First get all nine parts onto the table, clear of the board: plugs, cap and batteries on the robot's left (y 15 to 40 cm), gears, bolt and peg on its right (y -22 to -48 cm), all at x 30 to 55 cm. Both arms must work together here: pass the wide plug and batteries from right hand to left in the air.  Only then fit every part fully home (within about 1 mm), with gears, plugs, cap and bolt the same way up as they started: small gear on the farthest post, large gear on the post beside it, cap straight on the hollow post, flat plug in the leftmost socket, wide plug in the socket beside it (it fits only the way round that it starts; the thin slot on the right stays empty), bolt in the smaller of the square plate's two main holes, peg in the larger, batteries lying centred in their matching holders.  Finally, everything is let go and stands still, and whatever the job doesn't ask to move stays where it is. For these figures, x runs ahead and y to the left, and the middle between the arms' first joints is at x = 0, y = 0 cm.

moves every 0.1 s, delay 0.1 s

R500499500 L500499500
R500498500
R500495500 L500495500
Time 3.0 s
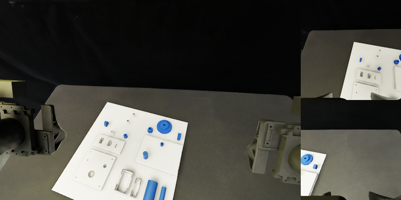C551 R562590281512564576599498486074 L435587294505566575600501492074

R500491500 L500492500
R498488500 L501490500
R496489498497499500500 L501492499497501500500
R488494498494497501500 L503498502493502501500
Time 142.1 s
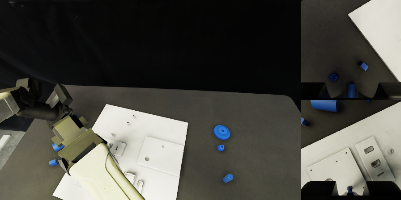C551 R457635284472592528569499572010 L413641329539586533564501423026

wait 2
R499500500
R499500499
R499501499
R499502500499500499491
R500503500
R500503499
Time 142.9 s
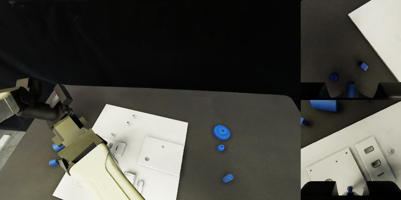C551 R457636285472592528569499572010 L413641329539586533564501423026

R500501499
R500502499
R500502499
hold
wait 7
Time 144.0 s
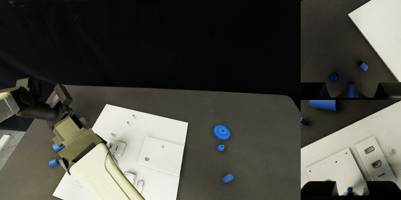C551 R457636285472592528569499572010 L413641329539586533564501423026

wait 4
R500501499
R500500498
R501500497
R501500497
R501500497499499499491
R501501496
R502501496
R502500496
R502501496
R502501496
R502501496
R502501496
R501501496
R501500497
R502500496
R502499496
R502499496
R503499496
R503499495
R503499495
R503499495
R503499495
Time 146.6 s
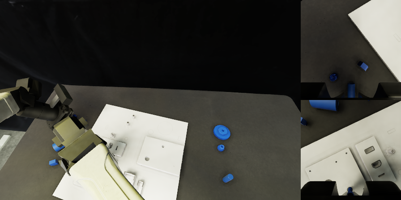C551 R457636285472592528569499572010 L413641329539586533564501423026

R503499495
R503499495
R503499495
R503499495
R503499495
R503499495
R503498495
R503498495
R503497495
R503497495
R503496495
R503496495
R503496495
R503496495
R503496495
R503496495
R503496495
R503496495
R503496496
R503496496
R503495496
R503494496
R502494497
R502493497499500500491
R502492497
R501492499
R501492499
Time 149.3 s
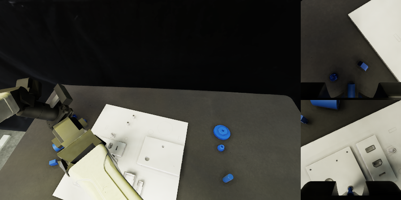C551 R457636284473592528569498573010 L413641329539586533564501423026

R501492499
R501492499
R501492499
R501492499
R501492499
R501492499
R500493501
R498493504
R496493506503501503491
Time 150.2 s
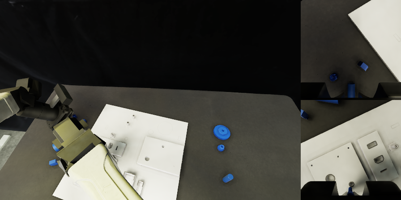C551 R459636282475594524568499573010 L413641329539586533564501423026

R496493507503501503491
R496493507503501503491
R496493507503501503491
R496493507503501503491
R496493507503501502491
R496494506503500502491
R496496505503500502491
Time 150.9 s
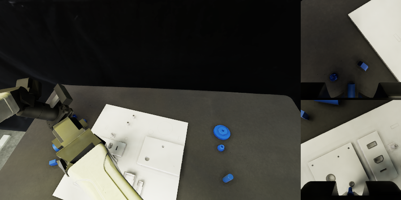C551 R458634282473593526569500573010 L413641329539586533564501423026

R498499503
hold
R502503500
R503505499
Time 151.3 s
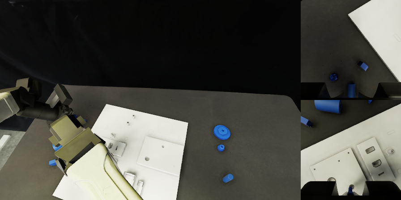C551 R457633284471592528569500573010 L413641329539586533564501423026

R503505498
R503505498
R503504498
R502503498
R501502499
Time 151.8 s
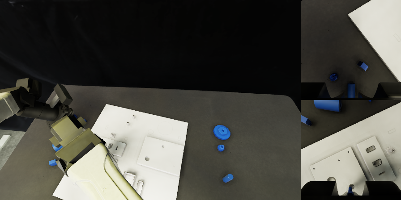C551 R457634283472592527569500573010 L413641329539586533564501423026

hold
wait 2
R502501500
R503502501499501499491
R503502501
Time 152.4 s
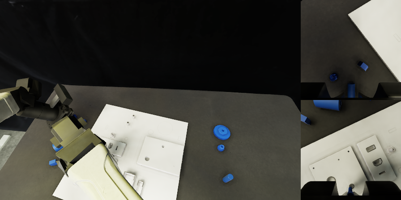C551 R457634283472592527569500573010 L413641329539586533564501423026

R502502502
R502502502
R502503502
R502503502
R502503502
R502503502
R502503502
R502503501
R502503501
R501502501
R501503500
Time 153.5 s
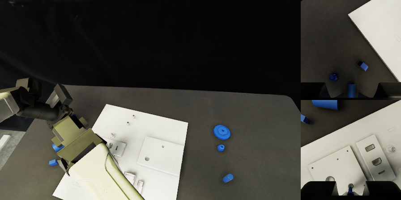C551 R458634283472592527569500572010 L413641329539586533564501423026

R500502500
R500502499
R500502499
R500502500
R500502500
R500502499
R500502500
R500502500
R500502500
R500502500
R500502500
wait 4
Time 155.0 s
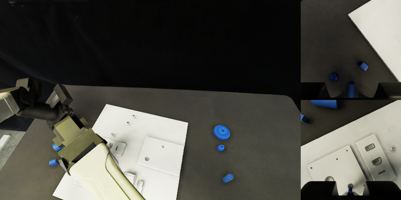C551 R458635283473593526569500572010 L413641329539586533564501423026

hold
R499498500
R499500501
R498501501
R498502501
R498503501
R498503501
R498502502
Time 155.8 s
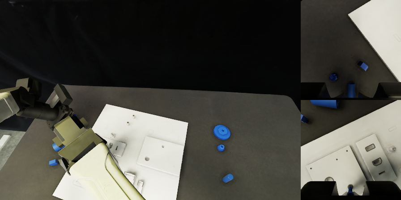C551 R458636283473593526569500572010 L413641329539586533564501423026

R498502502
R498502502
R498502501
R498502502
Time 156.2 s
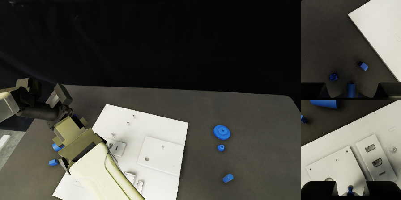C551 R458636284473593526569500572010 L413641329539586533564501423026

R498502501
R499502501
R499502500
hold
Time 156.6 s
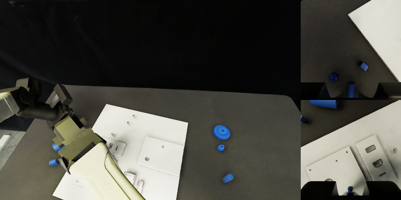C551 R457636284473593526569500572010 L413641329539586533564501423026

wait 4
R499502501
R499504500
R499506500
R499507500
R499508501
R499507501500500499491
R499507500
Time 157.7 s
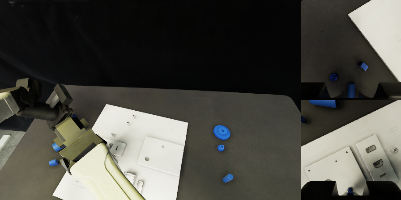C551 R457637284473593526569500572010 L413641329539586533564501423026

R499506500
R500503501
R500503501
R500503501
R500503501
R500503501
R500503501
R500503501
R500503501
R500503501
R500503501
R500503501
R500503501
R500503501
R500503501
R500501501
R500500501
R500500501499500500517 L500500500500500500474
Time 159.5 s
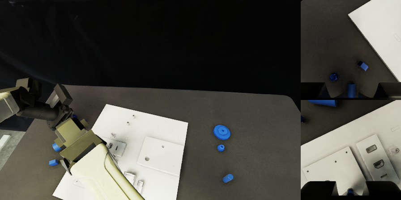C551 R457638284473593526569499572010 L413641329539586533564501423026

R500500500499500500517 L500500500500500500474
R499500500499500500517 L500500500500500500487
R500494498 L500500500500500500489
R500491498 L500500500500500500489
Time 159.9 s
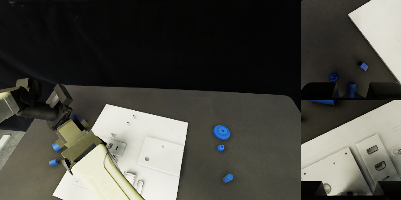C551 R457641285474593526569499572027 L413641329539586533564501423011

R501492498 L500500500500500500489
R501492498
R502493497
R501493498
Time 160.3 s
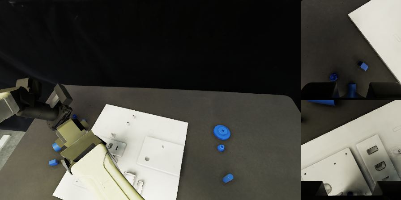C551 R457640285474593526569499572027 L413641329539586533564501423011

R501495498
R500493499
R500491500
R499482501 L500493500
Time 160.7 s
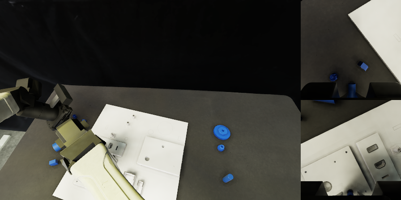C551 R458639284475593525569499572027 L413641329539586533564501423011

R499474501 L500487500
R500467501 L502473498
R504467499501501501500 L504461498
R517476496500504500500 L513456491501497501490
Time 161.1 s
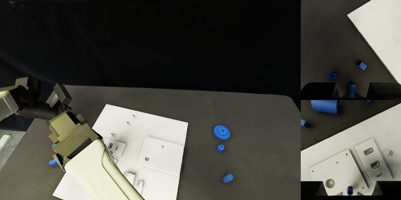C551 R456630286472592528569499572027 L413638329540586532564499423011

R530485494500506499500 L523456483501495501490
R527488494500506500500 L521467484501495500490
R529485499503508503500 L526483479499494500490
R529485503506510505500 L527497477498491500490
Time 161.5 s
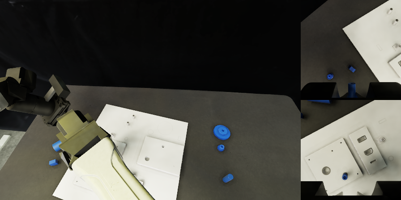C551 R465629283477594525573499569027 L420625325539585536565502424011

R535487500506511505500 L529505472497490501490
R538487503508512505510 L532501475499489501490
R537487506509512506510 L533494482503489501490
R538488506509513506506 L532491484504488501490
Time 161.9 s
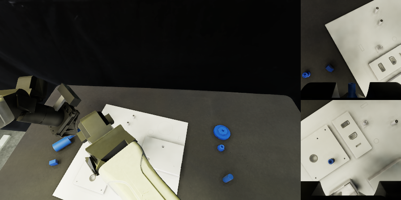C551 R479628280479594529580499560039 L431628313536587533571497429011

R523489507508509505500 L520492492504490501490
R524491506508509504500 L520495491503489501490
R527492505508509504500 L523498488503489501490
R538494499507511503500 L528500479502488501490
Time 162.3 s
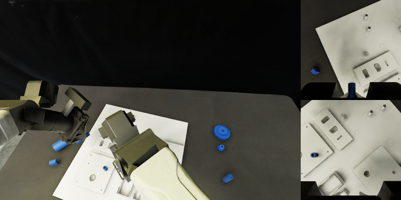C551 R489628280480592534585499552037 L439627308532587537576499435011

R529493502506509503500 L523497486502491501490
R530491505508510503500 L523495488503490500490
R530493504508510503500 L524496488503489500490
R538495499507511503500 L528499479501487501490
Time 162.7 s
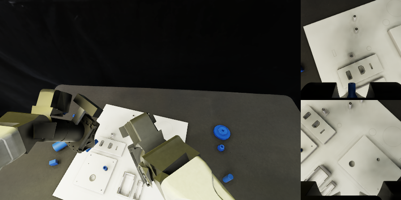C551 R500627280482591538590499543037 L447627301529587539580500441011

R530495501506509502500 L522498484501490501490
R530494502507509502500 L523497485501490500490
R531495502507508502500 L523498484502488500490
R538496497506510502500 L527499479501487500490
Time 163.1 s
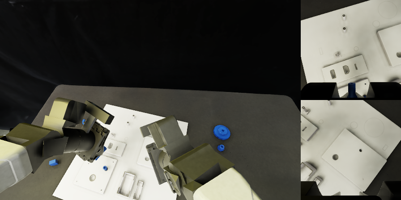C551 R511627279486589542594499534037 L456626295525588541584500446011

R530496499505508502500 L522499484501490500490
R530495500506507502500 L523499484501490500490
R531497500506507502500 L523500483501488500490
R538498497506508502500 L527500478501487500490
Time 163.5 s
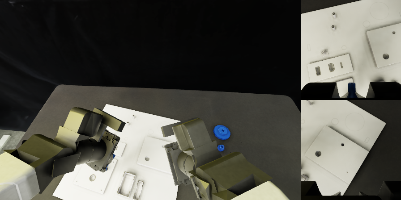C551 R522626279490588546597499524037 L465626288523588542588500452011

R529497498505506501500 L522499483501490500490
R528497499506506501500 L521499483501489500490
R530498498506506501500 L521500482501487500490
R538499496506507501500 L525500477500486500490
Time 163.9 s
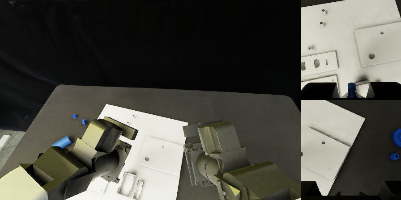C551 R533626278494587549599499513037 L474626282520588544591501458011

R530498497505505501500 L519500481500490500490
R528498498505505500500 L515501482499489501490
R527498498505504501500 L513501484499489501490
R531500497505505501500 L515502483499489502490
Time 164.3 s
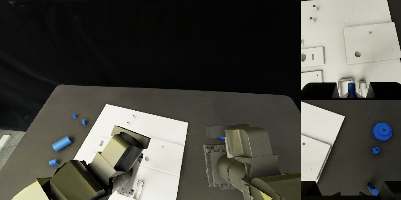C551 R545625277499586551600499503037 L482626275517588545593500464011

R524500497505504500500 L513501488499492501490
R517501498505502500500 L509505493500493501490
R513502499505500500500 L506509498500493501490
R514502499504501500500 L505513498500494502490
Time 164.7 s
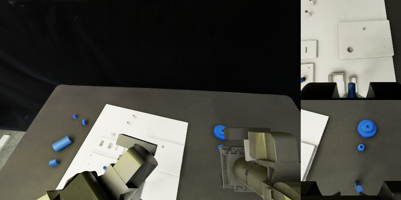C551 R553626276503585553600499496037 L486626271515588546595499469011

R512501500504501500500 L505513498499496502490
R506501500504499500500 L504515499500497502490
R502503500504498500500 L502515501
R501504500503498500500 L501517501
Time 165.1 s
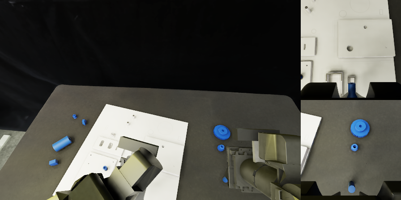C551 R557627276504584553600499493037 L488628270514588546596500471011

R501504500503499500500 L500518500
R501502501503499500500 L500516500
R500503500503498500500 L500515501
R499505499503498500500 L501516501
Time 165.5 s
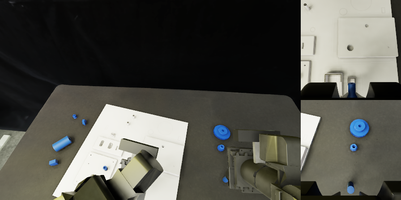C551 R558627276505584554600499493037 L487631270513588546596500472011

R499505499 L500515501
R499504499 L499514500
L499511500
L499510500
